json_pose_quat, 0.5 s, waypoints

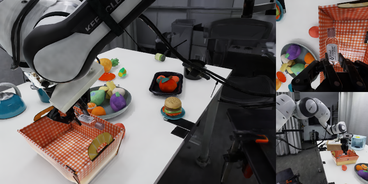R 695 -26 121, -13 -31 -94, 44 83 -33, 31. Camera 464 398 458, 12 -86 -49, -99 -13 -3
{"arm": {"position": [0.695, -0.026, 0.121], "rotation": [0.028, -0.237, -0.957, 0.166], "gripper": 0.031}}

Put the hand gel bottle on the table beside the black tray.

{"arm": {"position": [0.646, -0.088, 0.143], "rotation": [0.043, -0.240, -0.954, 0.173], "gripper": 0.000}}
